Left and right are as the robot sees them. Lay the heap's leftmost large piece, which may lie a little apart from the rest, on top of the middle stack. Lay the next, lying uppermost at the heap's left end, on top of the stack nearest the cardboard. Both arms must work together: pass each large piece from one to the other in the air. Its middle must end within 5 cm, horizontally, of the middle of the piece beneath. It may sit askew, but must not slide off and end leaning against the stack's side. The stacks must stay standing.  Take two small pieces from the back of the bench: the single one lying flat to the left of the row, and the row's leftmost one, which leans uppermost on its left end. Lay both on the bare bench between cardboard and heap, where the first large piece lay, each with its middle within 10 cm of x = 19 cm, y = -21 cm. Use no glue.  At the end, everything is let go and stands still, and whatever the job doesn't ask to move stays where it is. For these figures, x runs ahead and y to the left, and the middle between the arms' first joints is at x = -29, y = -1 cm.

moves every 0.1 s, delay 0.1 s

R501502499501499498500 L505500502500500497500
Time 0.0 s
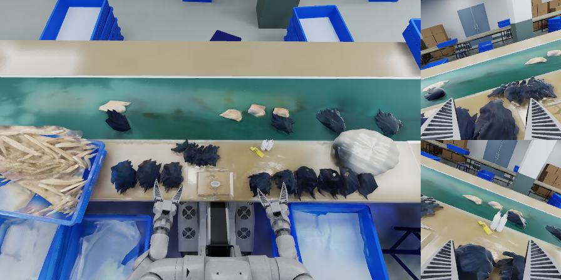C564 R577798328501540592593467513118e551755168 L448792334503535593596526487119e393733193

R502503499502498497500 L510500504501501494500
R505507497503496494460 L520499510503501488460
R506510496505494492460 L527499514503502483460e506527503
R506512496506493490460 L530495518504502481460e507531505
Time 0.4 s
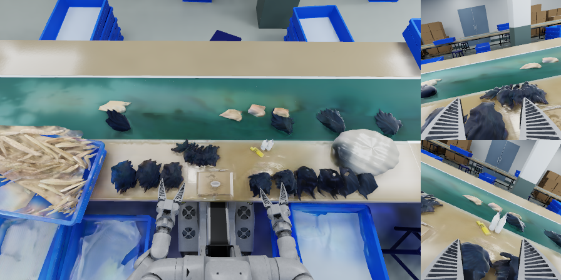C564 R578799328500536593590460516086e554754167 L455793335509534594598513485087e393738194

R506513496506493490476 L529494518505501481470
R506512495506492490486 L530494519505502481479
R506512495506492490500 L530494519505502480500
R505511497506492490500e511510505 L529494519505501480500
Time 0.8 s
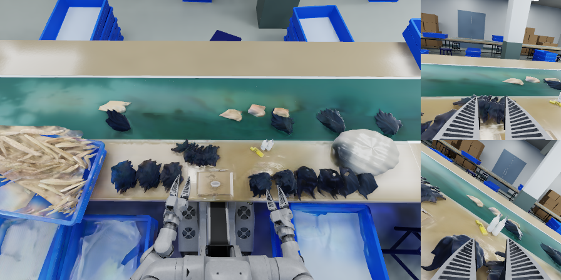C564 R581804326495529596582446520049e560755166 L469793341521526594597486482043e396750197

R506511497506493489500e510512507 L528494519504501481500
R506510497507493489500 L528493520504501481500
R506510497507492490500 L529493520505501480500
R506511497506492490500 L528494520505501480500
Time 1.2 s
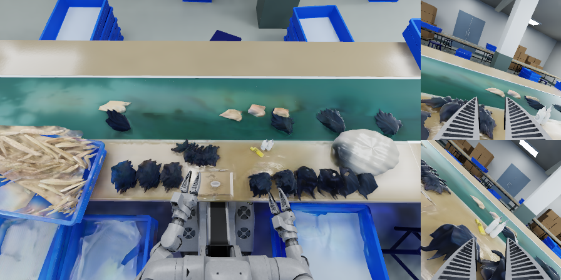C564 R584809324489522597570433523049e565759168 L482792347529515594589460479043e403764202

R506511497506493490500 L527494519505501480500
R506510497507493490500 L527494519505501480500
R506510498507492490500 L527495519504501480500
R506510498507492490500 L528495520504501480500
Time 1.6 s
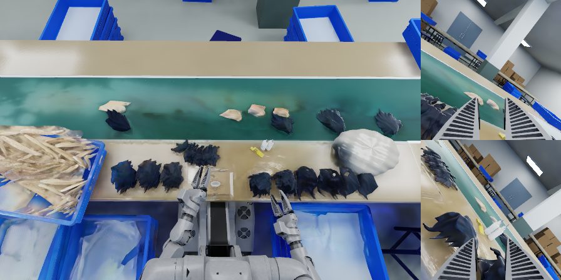C564 R587814322482516597557421523049e573764172 L496791353535501594574438474043e413777207

R506510498506492490500 L528494519504501480500
R506511498506493490500 L526495519504501481500
R506511499506494491500 L524496517504501482500
R504506500504496495500 L514497512502500489500
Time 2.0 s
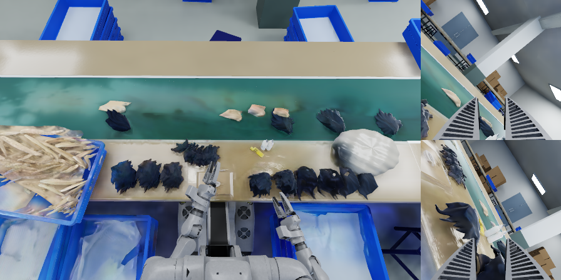C564 R590819321474511596542412522049e579769177 L508790359536488592553421469043e426787213

R503510503502498497500 L507497508501499494500
R501515504502498498500 L506497506501500495500
R500515505 L506499505501500495500
R499508503501499499500 L503499503501500497500
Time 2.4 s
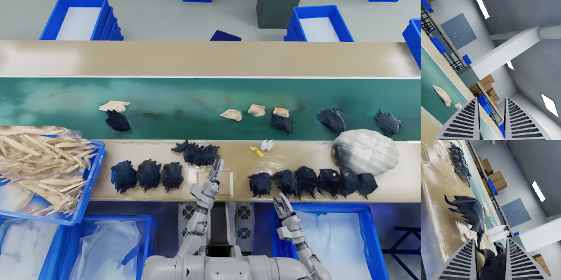C564 R591824321472509595538410520049e582773182 L513790362535483592545417467043e432791216

R499507503
R499508503
R498508503
R498506502
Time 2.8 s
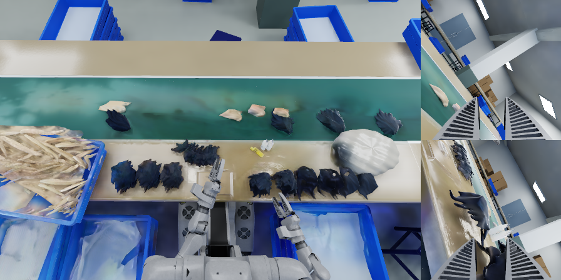C564 R592827322471509595537409520049e582776185 L513789362535482592544416467043e433791217

R498505502
R498505502
R498505502
R498503501
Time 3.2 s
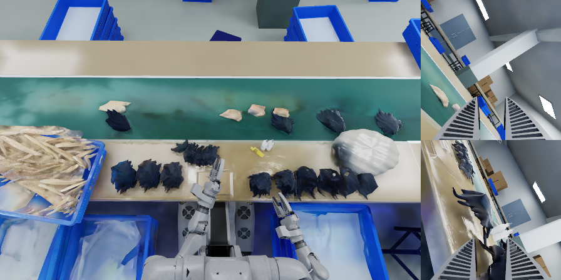C564 R592830323471509595537409520049e582777186 L513789362535482592543416467043e433791217

R498502501
R497503501
R497502501
R498501500
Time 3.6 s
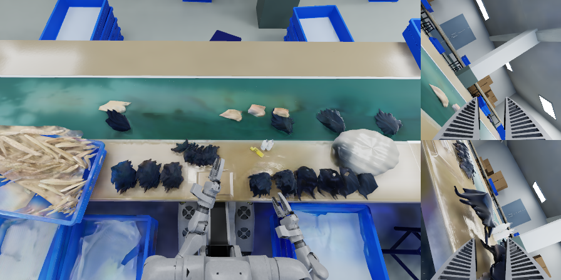C564 R592831323471509595537409520049e583777187 L513789362534482592543416467043e433791217

hold
R498500500
R498500500
R498500500
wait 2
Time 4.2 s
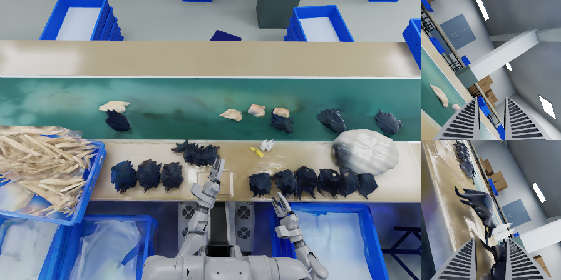C564 R591831323471509595537409520049e583778187 L513789362534482592543416467043e433791217

hold
R498500505
R496501510
R494501521
R492500530
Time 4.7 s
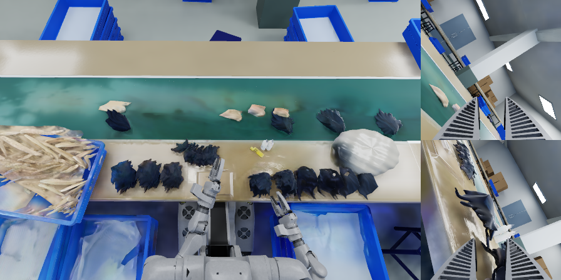C564 R589831326470509595537409520049e582779189 L513789362534482592543416467043e433791217

R492499532
R493499531
R495499527
R496499524
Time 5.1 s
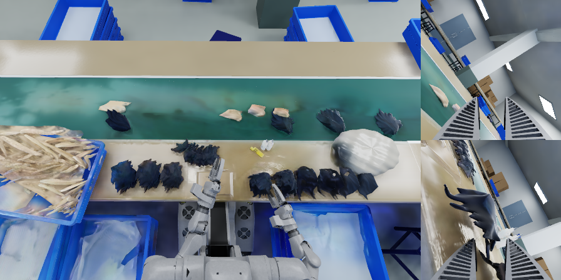C564 R585832337470509595536409520049e581783194 L513789362534481592543416467043e433791217

R498498517
R500498512
R501495506
R502492503
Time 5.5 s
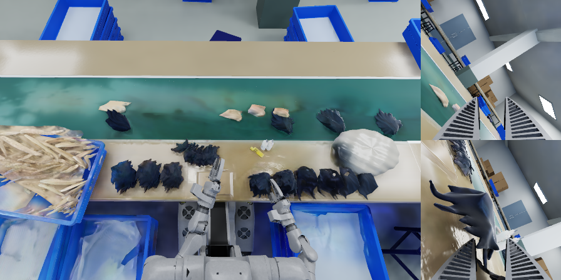C564 R584831343470509595536409520049e581785197 L513789362534482592543416467043e433791217

R503491501500501500460
R505491500500501500460
R501490500499501500471
R497488500499501500484
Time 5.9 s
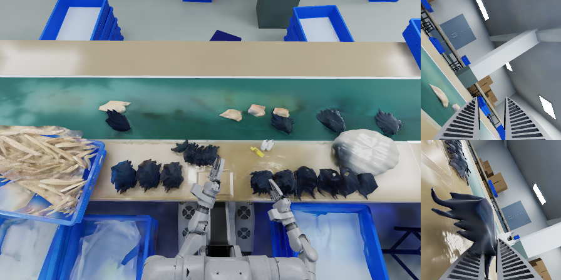C564 R583828344470509595536409520017e580784196 L513789362534481592543416467043e433791217

R489484499500501501484
R483482499500501501484
R478482504499501503490
R477483508499501504490
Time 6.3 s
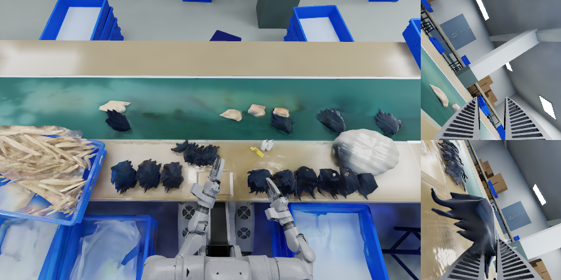C564 R577821344470509595537409520017e577783193 L513789362534481592543416467043e433791217

R478485515498501508490
R479488521497502511490
R480487526498502511490
R480487527498501512490
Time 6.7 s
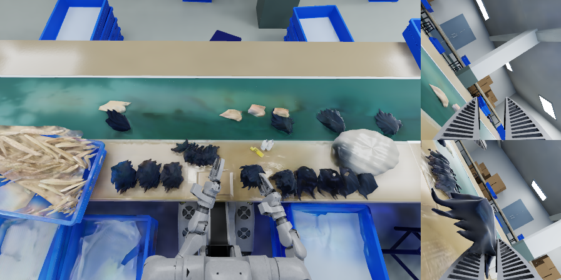C564 R567816351469508595547415523017e572784194 L513789362534481592543416467043e433791217

R480487527497501512490
R479487527497501511490
R479486527498502512490
R479486527498502512490
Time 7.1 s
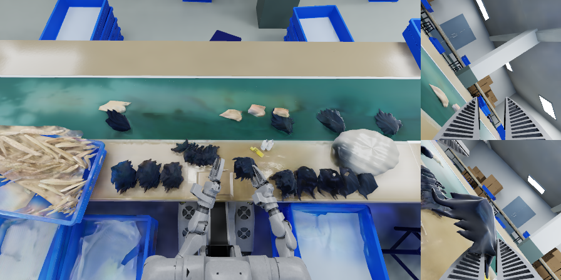C564 R557812361469507595561425525017e566788200 L513789362534481592543416467043e433791217

R479486527498501512490
R480486527498501512490
R479488527497501512490
R479489527497501513490
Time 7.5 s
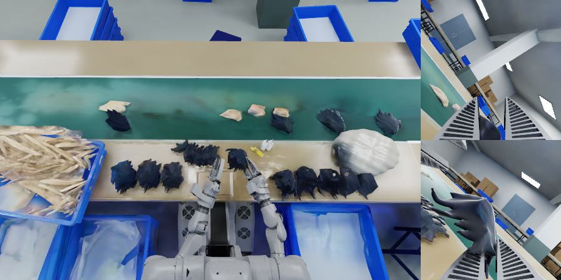C564 R547807371469504595572436527017e559791208 L513789362534481592543416467043e433791217

R479488526497501513490
R478488526497501512490
R478488526497501512490
R479489525497501512490
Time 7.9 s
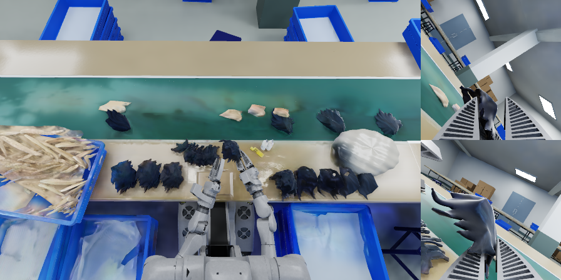C564 R538803382469503595582450528017e553793216 L513789362534481592543416467043e433791217

R487493516498500508490e496502513
R487489515499500505490e500502512
R484486518499501504490
R484482517499501503490
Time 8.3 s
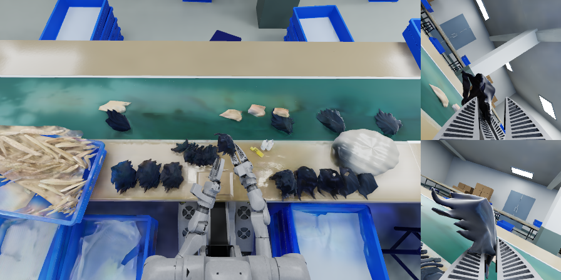C564 R531799389469502595587460529017e549793222 L513789362534481592543416467043e433791217

R489483513
R495489507e505502506
R498496503e509503503
R502500501
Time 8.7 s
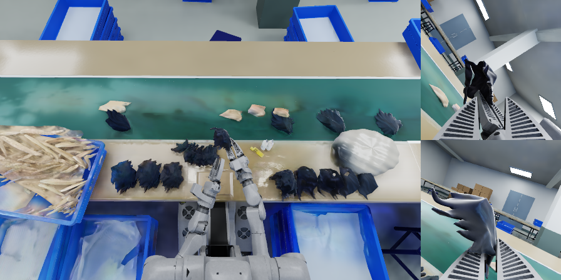C564 R527794393469502595587461529017e547794226 L513789362534481592543416467043e433791217

hold
hold
hold
L501499505499500501500
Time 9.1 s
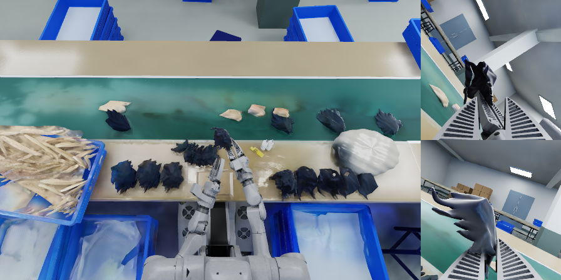C564 R527794393469502595587461529017e549794226 L513789362534481592543416467043e433791217

L503498510498500501500
L509494519496501502500
L511492524496502503500
L508491518498502502500
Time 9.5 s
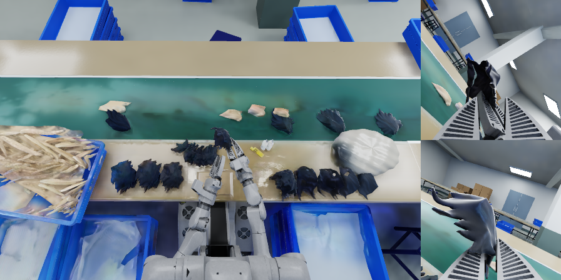C564 R527794393469502595588461529017e549794226 L515789367535487593545416471043e434792221

L507494515
L507497515499501501500
L506498514
L505498511498501501500
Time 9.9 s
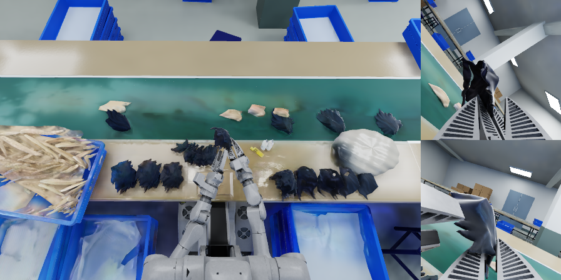C564 R527794393469502595588461529017e549794226 L517787374536488592546416471043e435794226

L503500507
L503498506
L503499506
L503501506
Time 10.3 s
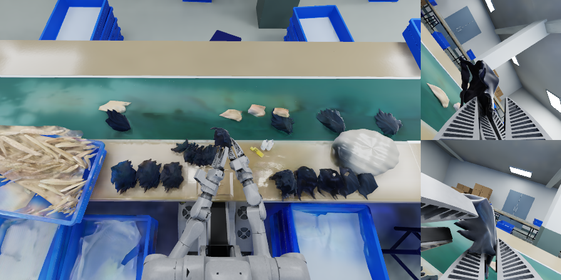C564 R527794393469502595588461529017e549794226 L519786377537490592546416472043e435794229

L503502505
L503502505
L503501505
L503501503
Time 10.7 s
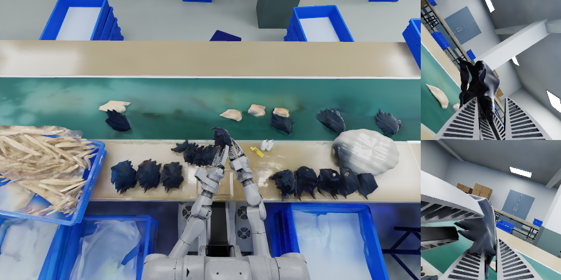C564 R527794393469502595588461529017e549794226 L519786379537490592546416472043e436795231

L503502502
L502503501500500500460
L502502500500500500460
L501500500500500500477
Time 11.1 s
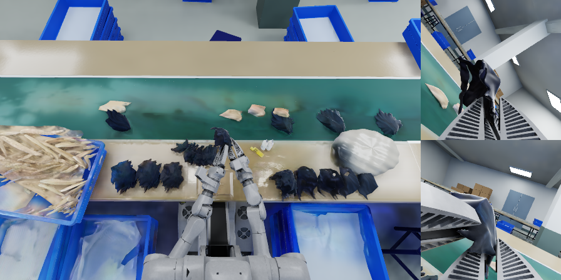C564 R527794393469502595588461529017e549794226 L520786380537490592546416472020e437795232

L500500500500500501486
L500500500500500501486
L500500500500500500486
hold
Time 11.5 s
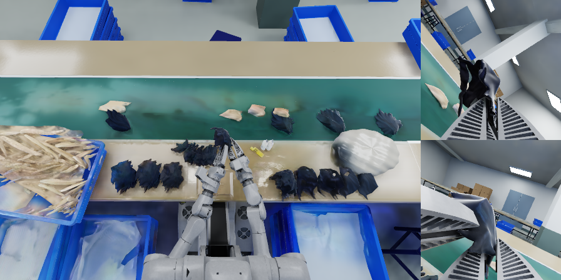C564 R527794393469502595588461529017e549794226 L520786380537490592546416472016e437795232

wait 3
R500500500500500500524
R500500500500500500524
R500500500500500500520
hold
hold
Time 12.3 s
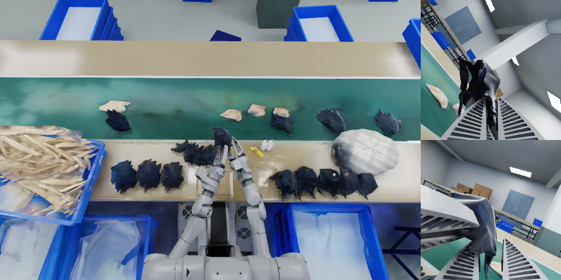C564 R527794393469502595588461529038e549794226 L520786380537490592546416472016e437795232

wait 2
R501500496
R503500491
R507501479 L495500499
R510501471 L490500498
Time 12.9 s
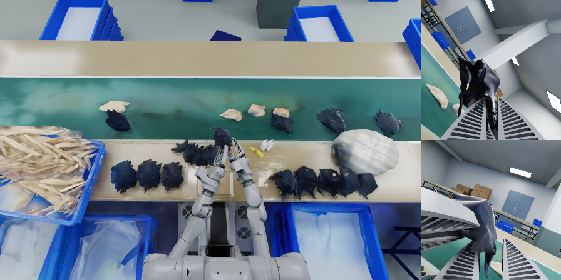C564 R528793391470501595588462529038e549794223 L520786380537490592546416472016e437795232

R512504467500499499500 L480499495
R514506466501498498500 L472498493
R516508467502497494500 L468499491
R518509468503496491500 L468500490
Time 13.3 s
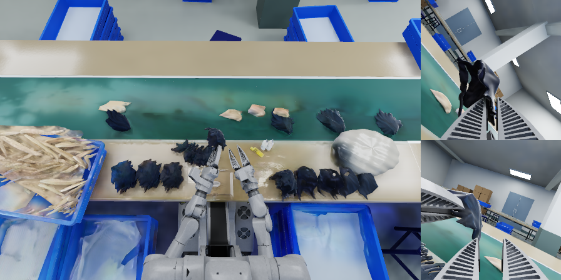C564 R533793379468500595587459529038e553792212 L510785379536489593546416472015e431793228

R519509468503496490512 L469501489500501499490
R518510468503496489512 L469502488500501497490
R518510469504495489507 L469505487499501494490
R519510469504495489500e530491480 L470507486499501492490
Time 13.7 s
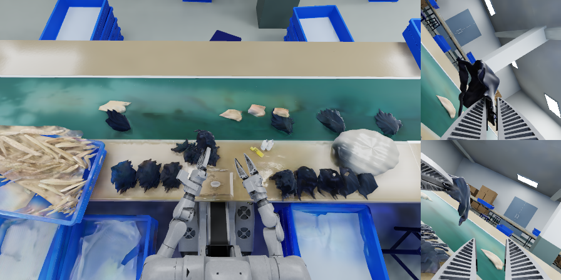C564 R541795367464500593578446530049e562789202 L495785376536488592543414472015e422788222

R519511469504496489500 L470508485500501492490
R519511469504496489500 L469510485500501492490
R519512469503495489500 L469511486499501491490
R519512469503495489500 L470511486499501491490
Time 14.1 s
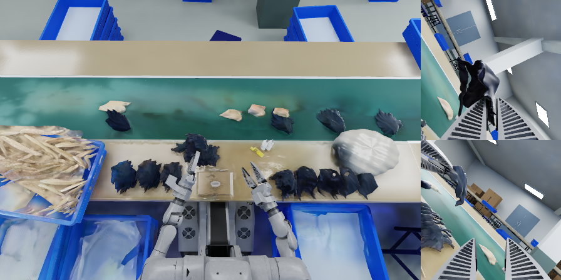C564 R550798355459500591568433530049e572785195 L482786371535482592531410471015e417784215

R519511469504496489500 L470510486500501492490
R519512468504496489500 L469510486500500492490
R519512468503495489500 L469509486499500491490
R519512469503495489500 L469509486499501491490
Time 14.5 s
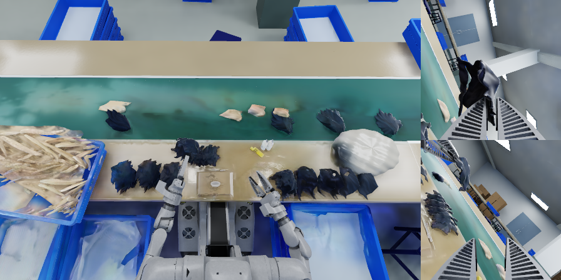C564 R558801343454501589555422529049e580780190 L468788366533477592519407470015e414780210

R519511469504495490500 L469509486499501492490
R519511469504496490500 L469510486499501492490
R519511469503496489500 L470509486500501491490
R519510469503496489500 L469509486500501491490
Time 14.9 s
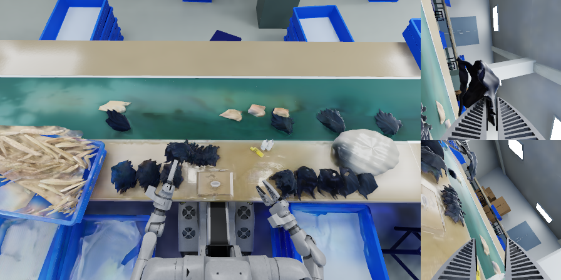C564 R566804331449503586541413527049e586777187 L454790361530473591506405470015e411776207

R520510469503495490500 L469509487500501491490
R520510469503495490500 L469509487499501491490
R519510470504496490500 L469508487499501491490
R518509472504496491500 L469507487500501492490
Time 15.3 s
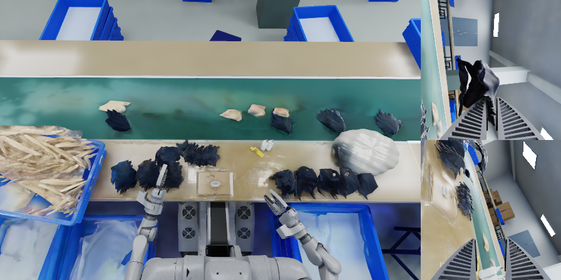C564 R575807319445507583525406524049e590774185 L441793356527469591493405469015e408773206

R513506480502497494500e514487494 L468508487500501492490
R508503488501499497500e517483492 L468508488500501491490
R504506492 L468507488500501491490
R501504496 L468505488500501491490
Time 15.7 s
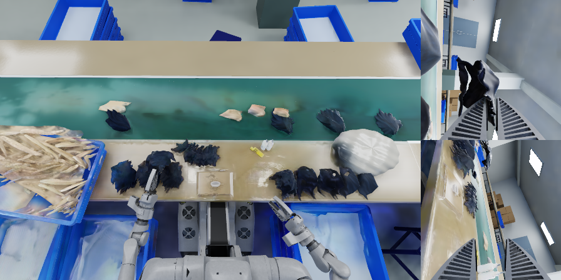C564 R579808313443508582517404521049e593771184 L427795351524465591481407469015e405771207

R500503499 L468505489500501491490
R500503500e511489496 L468506489500501492490
R500503499e513487496 L471506490500500494490
R500504498 L475506493500500497490
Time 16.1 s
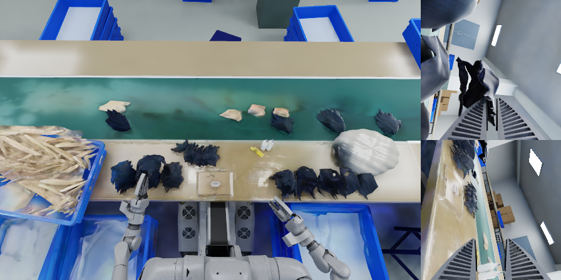C564 R580808312443508582517404521049e595769183 L414798346520463591470410470015e402769210

L481506495500500498490
L486507497
Re510491498 L491508498
Re511490498 L495508499e504508507
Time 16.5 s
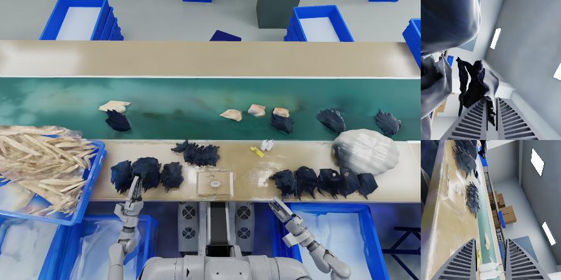C564 R579809312443508582517404522049e596767183 L406800343518462591467411469015e401769213

L496507499e505508505
L496506499
L498505500
L500505500
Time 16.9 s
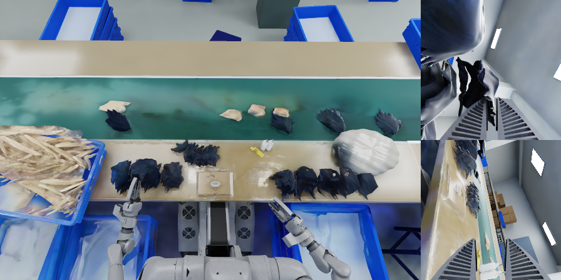C564 R579809312443509582516404522049e598765182 L403803343518462591467411469015e402771215

L501505500
Re506494499 L501505501e505507504
Re506494499 L501504501e506508503
L500503501
